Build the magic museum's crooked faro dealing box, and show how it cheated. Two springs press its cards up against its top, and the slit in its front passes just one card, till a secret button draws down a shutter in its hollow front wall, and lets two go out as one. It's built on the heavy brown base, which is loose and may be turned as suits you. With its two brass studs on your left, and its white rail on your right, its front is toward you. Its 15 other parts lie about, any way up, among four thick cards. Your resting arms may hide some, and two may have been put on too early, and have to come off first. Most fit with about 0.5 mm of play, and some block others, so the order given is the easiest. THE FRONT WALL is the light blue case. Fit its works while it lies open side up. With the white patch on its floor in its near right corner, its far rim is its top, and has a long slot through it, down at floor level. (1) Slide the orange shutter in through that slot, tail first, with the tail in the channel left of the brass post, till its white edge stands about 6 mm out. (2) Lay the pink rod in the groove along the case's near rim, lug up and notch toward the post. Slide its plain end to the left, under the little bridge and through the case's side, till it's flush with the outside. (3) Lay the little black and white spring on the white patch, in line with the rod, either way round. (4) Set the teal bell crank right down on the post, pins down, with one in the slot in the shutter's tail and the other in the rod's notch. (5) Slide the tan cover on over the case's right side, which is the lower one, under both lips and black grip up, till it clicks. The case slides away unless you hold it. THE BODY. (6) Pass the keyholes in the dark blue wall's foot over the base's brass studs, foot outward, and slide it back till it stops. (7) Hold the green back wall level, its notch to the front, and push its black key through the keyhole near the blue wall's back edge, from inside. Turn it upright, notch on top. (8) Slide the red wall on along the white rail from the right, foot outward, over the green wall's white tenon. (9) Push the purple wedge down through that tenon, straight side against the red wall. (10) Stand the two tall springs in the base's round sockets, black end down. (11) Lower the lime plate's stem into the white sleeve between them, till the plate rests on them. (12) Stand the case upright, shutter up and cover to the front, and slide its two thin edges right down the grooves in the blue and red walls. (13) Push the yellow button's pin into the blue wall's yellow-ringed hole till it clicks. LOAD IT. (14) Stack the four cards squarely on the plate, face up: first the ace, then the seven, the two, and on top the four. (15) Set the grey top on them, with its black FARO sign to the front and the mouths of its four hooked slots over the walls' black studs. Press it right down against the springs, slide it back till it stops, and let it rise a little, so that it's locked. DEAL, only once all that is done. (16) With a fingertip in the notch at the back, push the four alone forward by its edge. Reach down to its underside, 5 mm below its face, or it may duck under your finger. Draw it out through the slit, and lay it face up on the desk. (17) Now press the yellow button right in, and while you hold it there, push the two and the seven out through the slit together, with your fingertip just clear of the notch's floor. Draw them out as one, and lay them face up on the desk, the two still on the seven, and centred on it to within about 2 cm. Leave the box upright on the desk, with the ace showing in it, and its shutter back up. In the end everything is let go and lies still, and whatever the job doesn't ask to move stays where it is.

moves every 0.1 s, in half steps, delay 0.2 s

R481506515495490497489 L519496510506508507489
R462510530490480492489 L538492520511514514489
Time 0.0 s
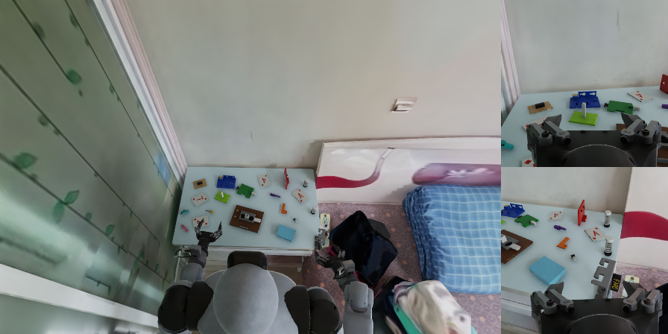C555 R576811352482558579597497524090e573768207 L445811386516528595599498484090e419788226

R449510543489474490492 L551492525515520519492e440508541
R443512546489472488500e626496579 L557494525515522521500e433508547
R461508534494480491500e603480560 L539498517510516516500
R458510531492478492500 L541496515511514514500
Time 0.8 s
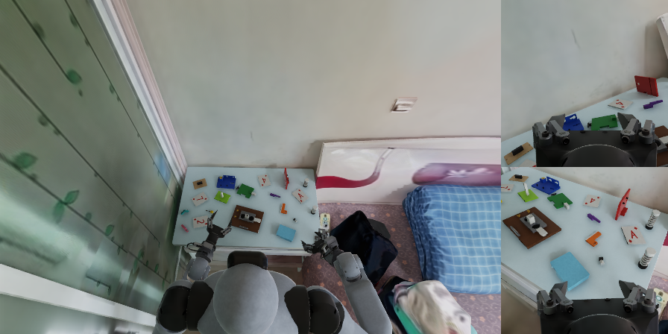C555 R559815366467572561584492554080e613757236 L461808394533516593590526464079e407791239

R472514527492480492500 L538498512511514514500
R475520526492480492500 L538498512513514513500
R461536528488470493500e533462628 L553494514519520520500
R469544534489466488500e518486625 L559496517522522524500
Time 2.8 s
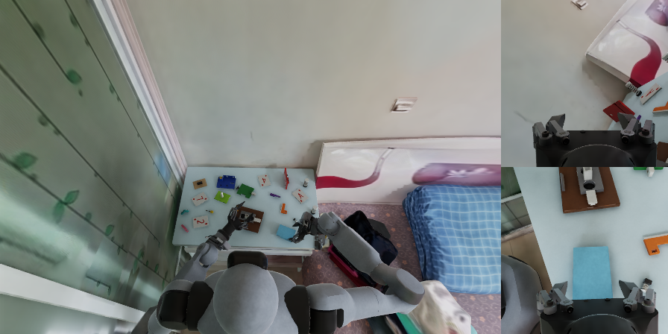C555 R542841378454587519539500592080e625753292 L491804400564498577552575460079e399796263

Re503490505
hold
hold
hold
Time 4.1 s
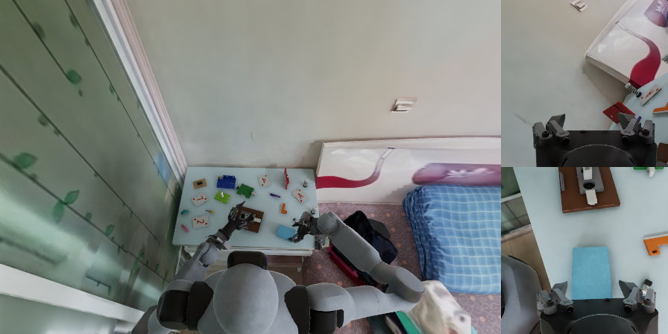C555 R542842378455587519539500592080e625753293 L491804401564498577551576460079e399796264

R492512500
R491512498e498496511
R491514498e499494513
R494512501
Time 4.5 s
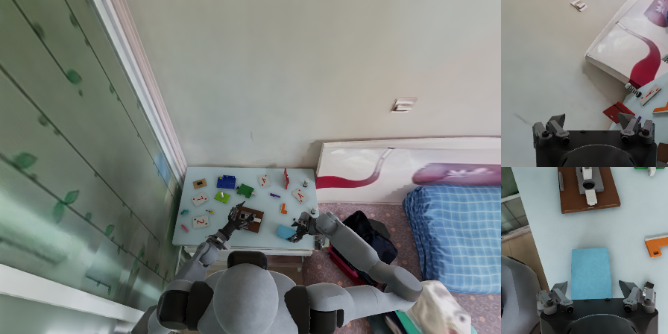C555 R541844379454587519539500592080e625754294 L491804401564498577551576460079e399796264

R494510501
R490508502
R492510502
R494508501500498500469
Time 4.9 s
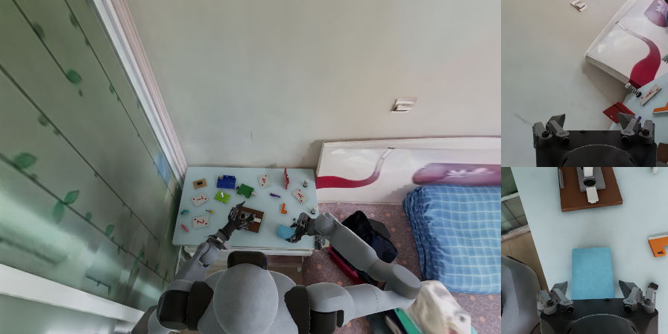C555 R540845379454587519539500592080e624754295 L491804401564498577551576460079e399796264

R496504499500498500469
R496500499500498500479
R496500499500500500487
R496500499500500500487
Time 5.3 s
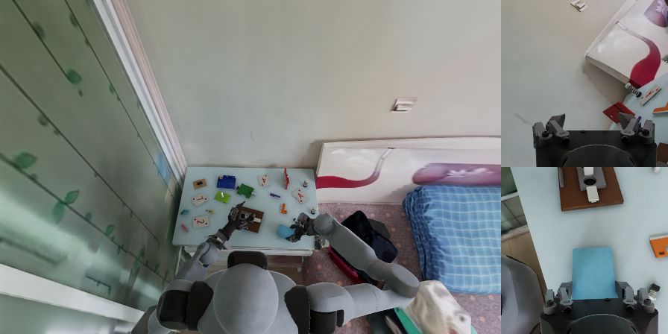C555 R540846379455587519538500592063e624754296 L491804401564498577551576460079e399796264

R496500499500500500487
R496500499
hold
hold
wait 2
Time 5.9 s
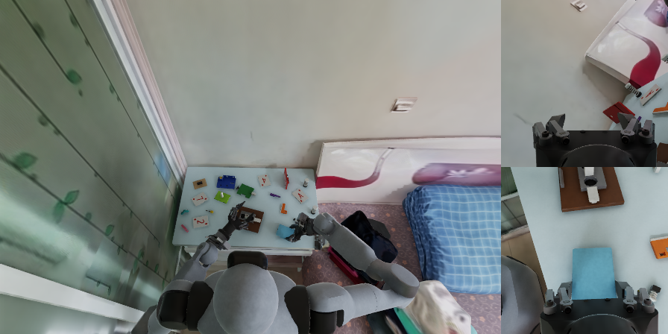C555 R539846379455587519538500592063e624754296 L491804401564498577551576460079e399796265

R500474500 L513498501510504506500
R500448500499500502490 L525496500517508510500
R502428501491498513490 L531498501519512512500
R508424500484498518490 L535496500522512513500
R514444507487502513490 L525498502517508510500
R512444507487502515490 L527496500518510508500
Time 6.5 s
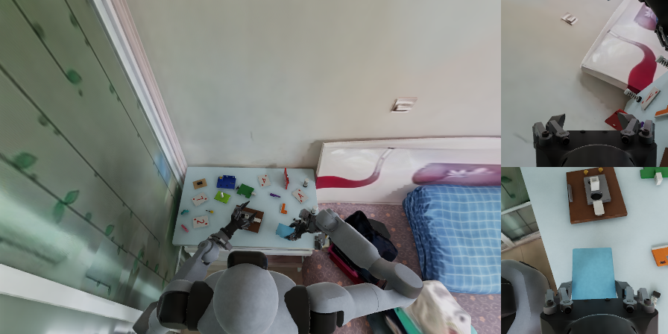C555 R539833377447584511537511592063e625751296 L497802400571492570540586469079e399797270

R508434498480500521490 L533494498523512511500
R514444507487500513490 L525498500518508508500
R514444507487500513490e503476514 L524496498518508508500
R508434498480500521490e504476516 L530496495523510511500
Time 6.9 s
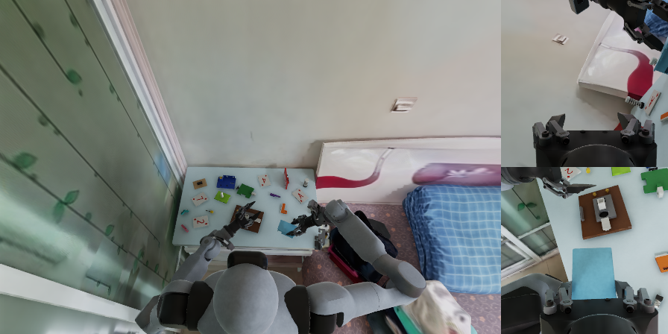C555 R539823377438578502534525591063e626748298 L502801400576487564533592479079e399798275

R514448505485502516490 L522494499518506506500
R513450503485502514490 L522498497518506506500
R507434496480500519490 L529496491525510509500
R507446504485500516490 L522496497520508506500
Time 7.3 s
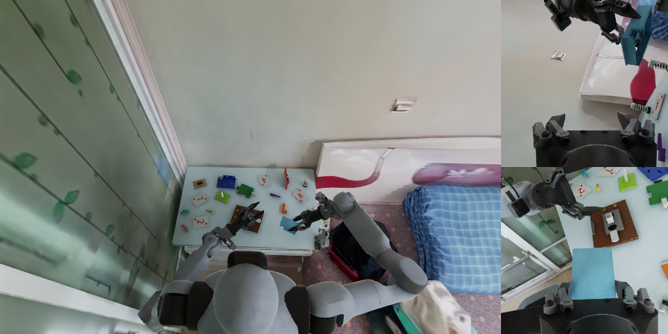C555 R540811375428569492529541587063e626745300 L507800399580483557526596492079e400798280

R507450504487500515490e500474518 L522496497522508505500
R504438499482500519490e501470520 L528494489529510508500e498496542
R511462502490500509490 L530492489533508509500e499494546
R508490506 L528494487535508508500
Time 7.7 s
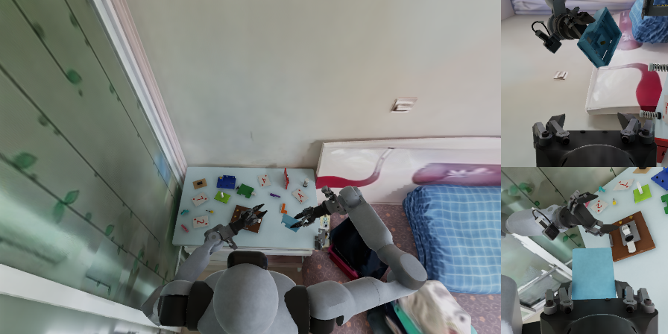C555 R540798374420557483522555581063e626742303 L513798397585477548521597509079e401799286

L527496485534510506500
Re503474505 L526496488534508504500
Re505468505 L525494486534506504500
R506500501 L525494484534508504500
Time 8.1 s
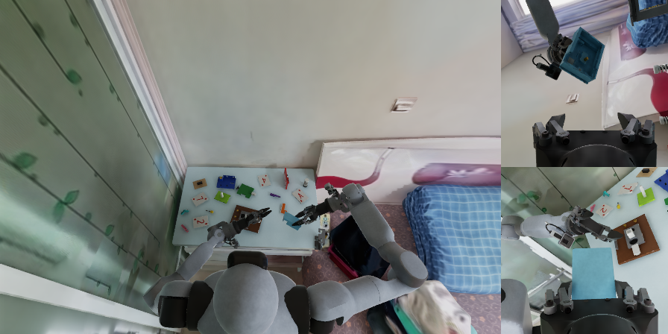C555 R540797375419556482521556580063e626740304 L518796393589470535518592534079e402798294

L522494482533508502500
L521496483533506502500
Re503468505 L522498478535506502500
Re504464507 L520496481533506500500
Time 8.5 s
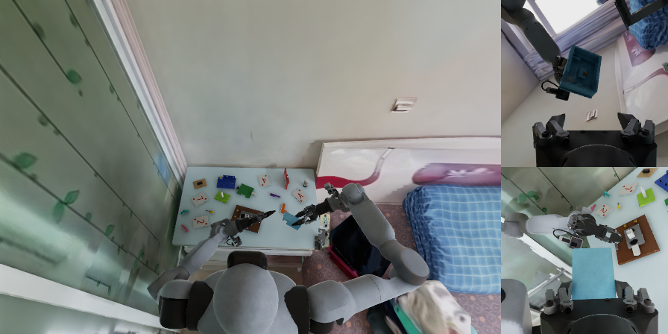C555 R541797375420557482522556580063e626737305 L523795389591465521518581555079e405797301

R504500501 L512498491518504500500
L510500491516502500500
L511500487520502499500
L511498487518504500500
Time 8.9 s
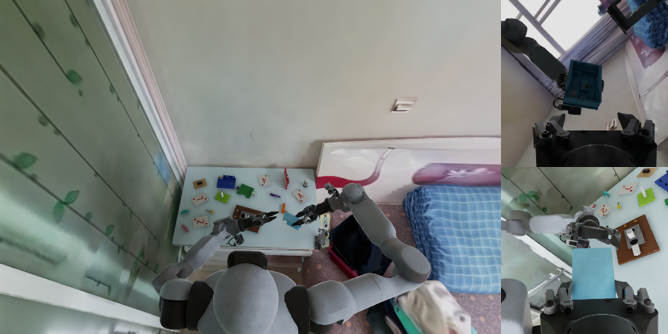C555 R541797375419557482522555580063e626734306 L525795385592462512520570569079e407797306

Re501472506 L508500492515504501500
Re502470508 L506498492512502499500
L508500490512502499500
L507500488514502499500
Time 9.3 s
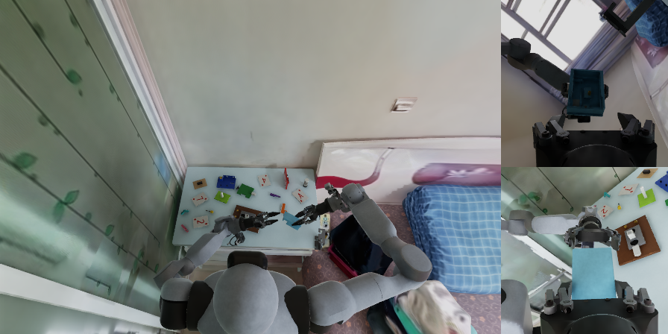C555 R541797375420557482522556580063e627732306 L527794383592461505522561576079e409797309

L504498493512502499500
L503500497
Re501482504
Re501484504
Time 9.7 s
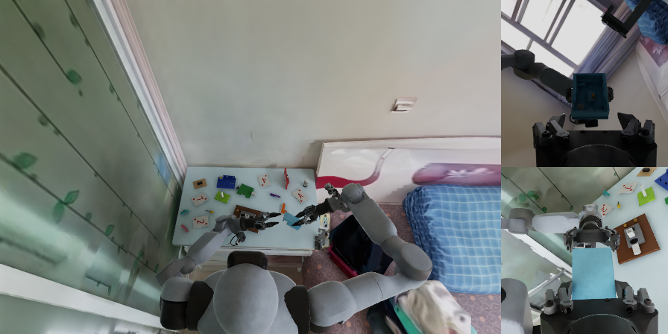C555 R541797375420557482522556580063e627730307 L528795381592461500523555580079e410796310

hold
hold
hold
hold
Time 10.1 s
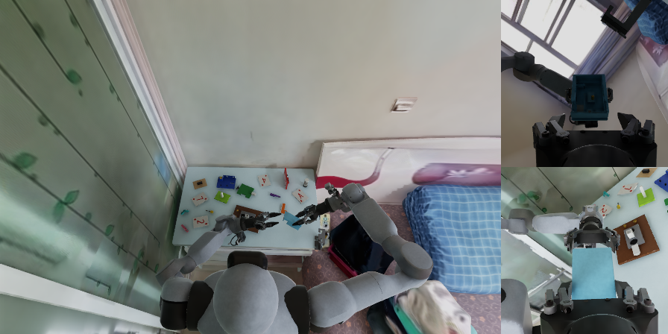C555 R541797375419557483522555580063e627729307 L528795381592461500523555580079e410796310

hold
hold
hold
hold
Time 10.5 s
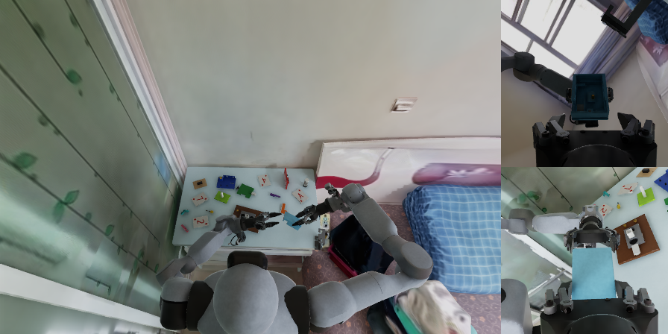C555 R541797375419557483522556580063e627729307 L528795381592461500523555580079e410797310

L504496499
L508494500
L510492500502498500500
L510492500
Re499482504 L510492500
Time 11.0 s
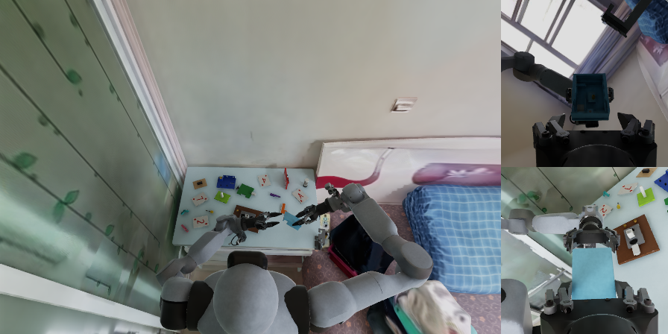C555 R541797375419557483522556580063e627728307 L529794381592461501523554581079e411797310

Re499478506 L510496500
L510496500
L512494499
L512494499
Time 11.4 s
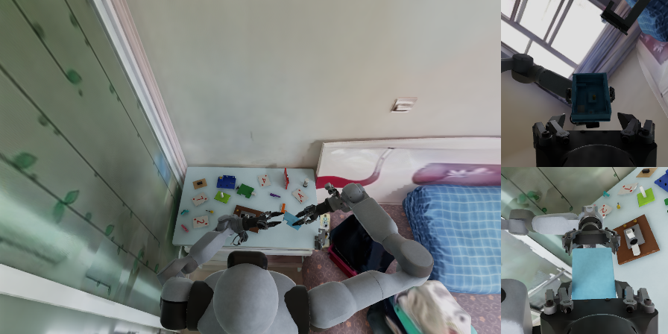C555 R541797375419557483522555580063e626726308 L531793381592461501522554581079e412797311

L510494500
Re498478507 L511496502
Re499480506 L507496502500500500470
L502498501500500500470
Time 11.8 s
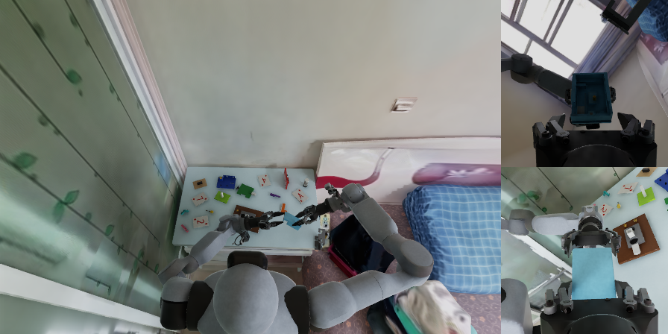C555 R541797375419556483521556580063e626726308 L533792381592461501522554581079e412797311

L500500502500500502479
L500500500500500500487
L500500500500500500487
L500500500500500500487
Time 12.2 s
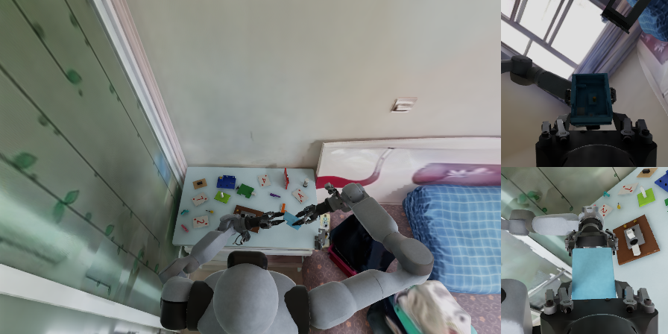C555 R541797375419557482522556580063e626724309 L533792381592461501523554581063e413797311

hold
hold
hold
hold
